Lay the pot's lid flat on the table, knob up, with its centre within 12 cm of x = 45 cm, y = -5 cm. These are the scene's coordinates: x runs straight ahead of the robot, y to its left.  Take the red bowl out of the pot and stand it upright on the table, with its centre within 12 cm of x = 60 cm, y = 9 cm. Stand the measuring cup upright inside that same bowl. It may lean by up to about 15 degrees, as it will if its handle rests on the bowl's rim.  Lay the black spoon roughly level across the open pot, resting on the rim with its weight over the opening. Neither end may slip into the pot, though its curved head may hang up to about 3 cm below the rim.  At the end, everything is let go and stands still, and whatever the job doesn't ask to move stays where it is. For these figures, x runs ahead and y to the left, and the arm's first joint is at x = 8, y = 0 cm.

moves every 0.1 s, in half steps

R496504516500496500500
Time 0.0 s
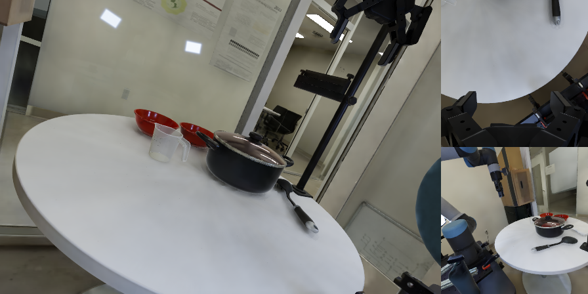C513 R551470371498600501600502494085

R493508530500492500500
R482516568500482500500
R475524603500472498500
R464536645500460498500
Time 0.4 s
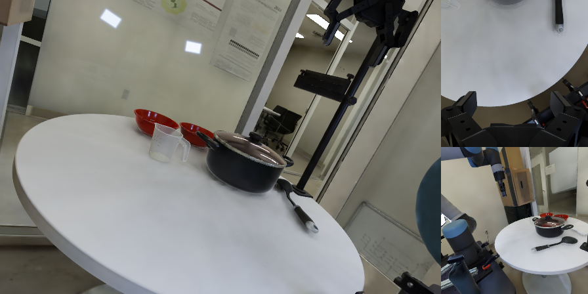C513 R549471378498600501600502500085

R454544677498452498500
R449554699498446496500
R445560711498442496500
R445570713500440496500
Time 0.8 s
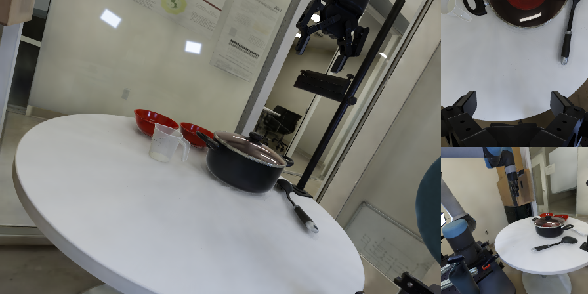C513 R544477401499600500598501521085

R443578713500440498500
R445586705500442498500
R447590697500446498500
R454588673500452498500
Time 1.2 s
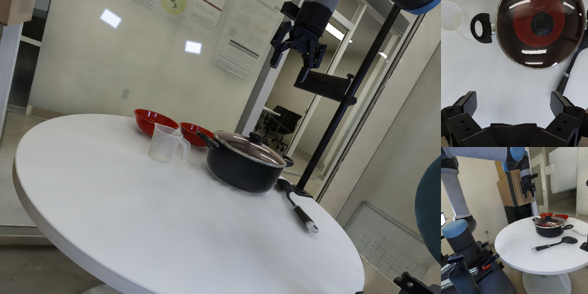C513 R538484423500600500591500542085

R460584653500458500500
R471570615500468500500
R478556587500476500500
R485538552498484500500
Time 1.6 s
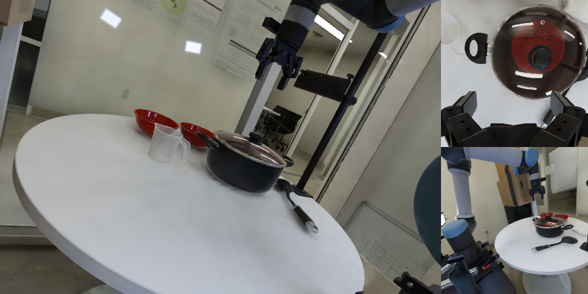C513 R533494441500600500582500557085

R493524528498492500500
R496514514
R498508506
R500506502
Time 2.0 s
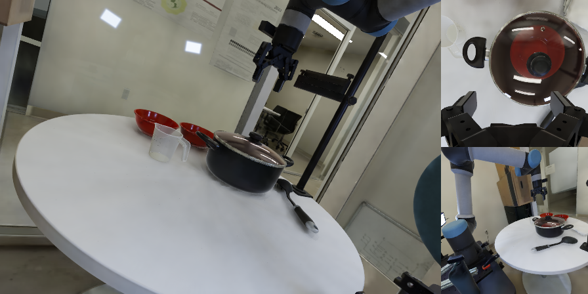C513 R532496444500600500581500559085

R500506500
R500504500
hold
hold
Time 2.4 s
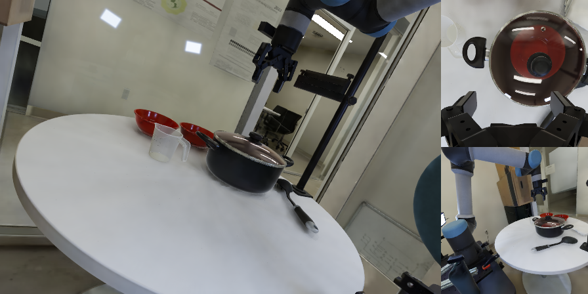C513 R532496444500600500581501559085

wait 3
R504512504
R510522510
R523552521502500500493
R533578533500500500493
R547610547500500500483
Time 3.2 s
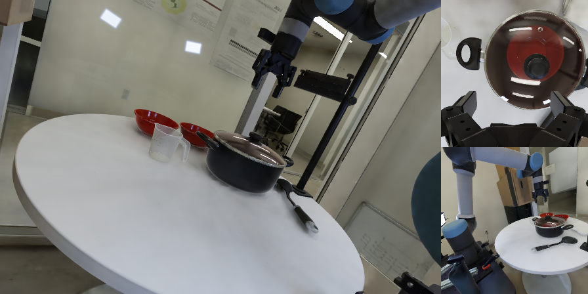C513 R534501446500600500581500559083

R555636557500500500483
R555646557500500500479
R551650551500500500483
R537636535500500500487
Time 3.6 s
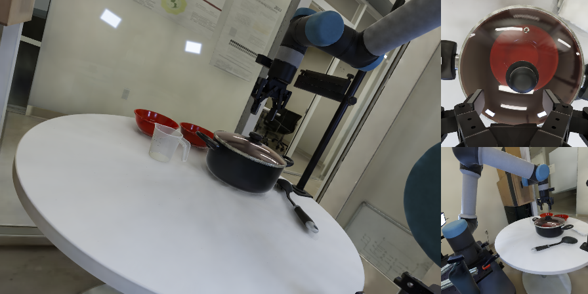C513 R541518453500600500581500559066

R522620519500500500492
R512594508
R504572502
R502546498
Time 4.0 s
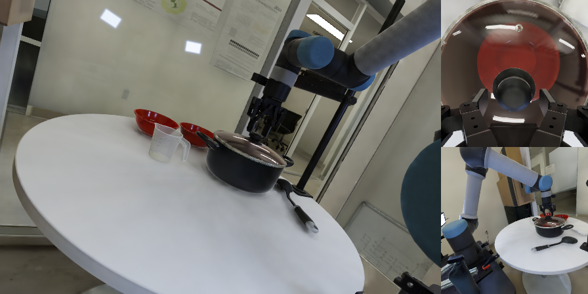C513 R543530455500600500581500559060

R500528498
R500516498500500498490
R500508498500500498490
R500502498500500500476
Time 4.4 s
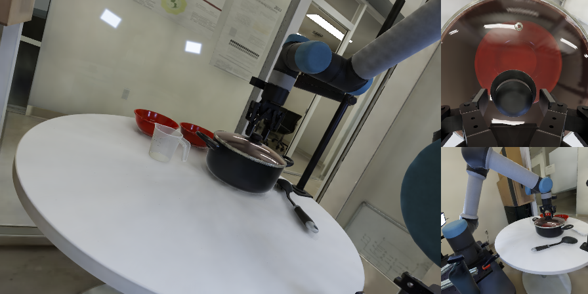C513 R543532455500600500581500559058

R500498498500500500476
R500494498500498500460
R500490498500498500460
R500482498500498500460
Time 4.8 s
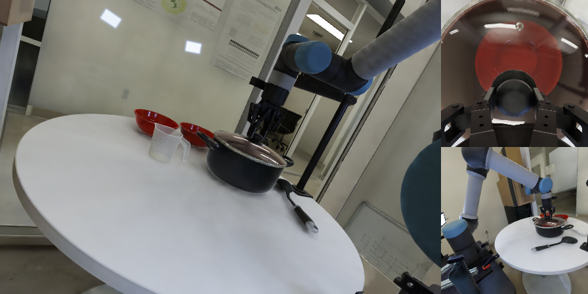C513 R543532455500600500581500559041

R500472498500500500460
R498456498500500500460
R498440500502500500460
R498438502
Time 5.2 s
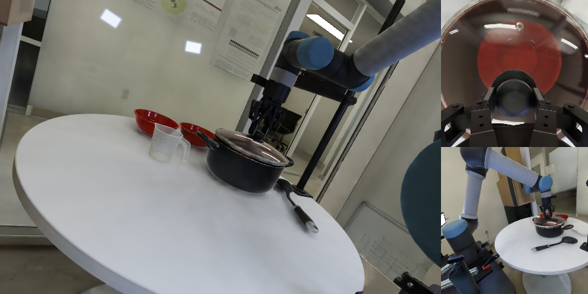C513 R543530455500600499581501559041

R498440504
R498454504
R498468504
R498476502
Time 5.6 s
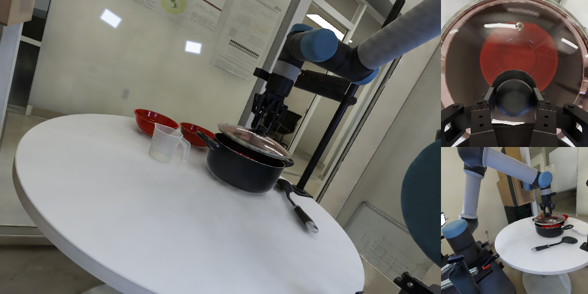C513 R543525455500600499581501559041

R498482502
R498484502
R498486502
R498488502
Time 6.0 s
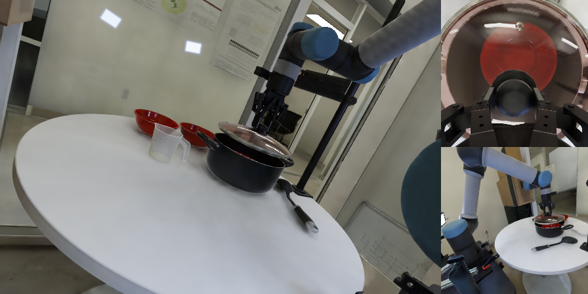C513 R543524455500600499581500559041

R498490502
R498494502
hold
hold
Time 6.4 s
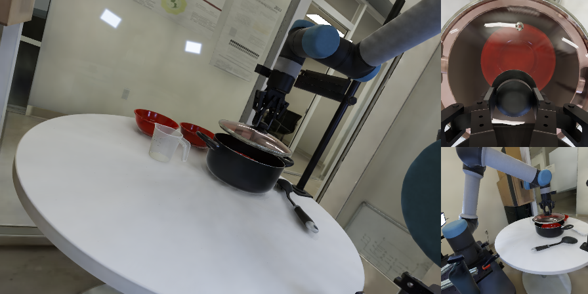C513 R543522455500600500581500559041

hold
hold
R502504500
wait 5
R504502484
R507502468
R516500428
R523496393
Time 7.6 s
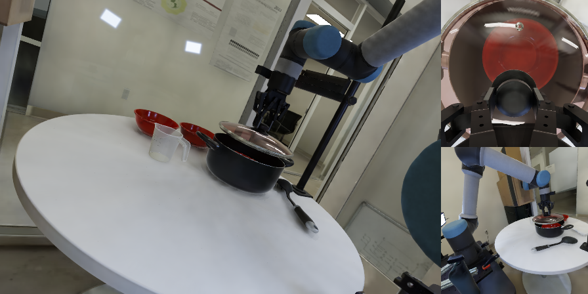C513 R544523451500600500581500559041

R532494351
R537492317
R543490295
R547490281
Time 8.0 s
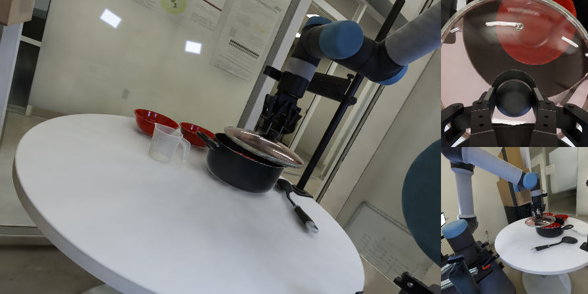C513 R548522431500600500581500559041

R546494275
R548496273
R545516283
R543534293
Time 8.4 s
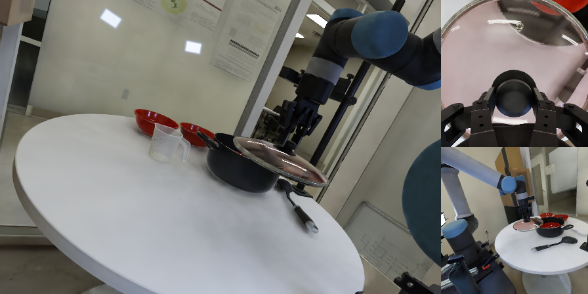C513 R553522407500600500581500559041

R536582325
R530624353
R523654387
R520670409
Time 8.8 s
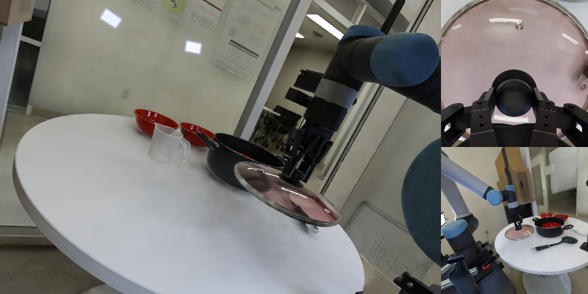C513 R557535386500600500581500559041

R514656432
R513638444
R509604462
R505576476
